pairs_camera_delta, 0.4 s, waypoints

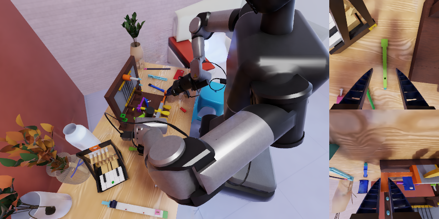R 11 -115 960, -65 28 71, -25 80 -55, 18. L -120 209 751, -24 52 82, 12 -82 56, 59. Camera 796, -1 -56 -83

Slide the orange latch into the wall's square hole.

R: position x=-5 y=+11 z=-7 rotation rx=+0.1 ry=+0.1 rz=+0.2 grip=-3 | L: position x=+0 y=+0 z=+0 rotation rx=+0.0 ry=+0.0 rz=+0.1 grip=+1
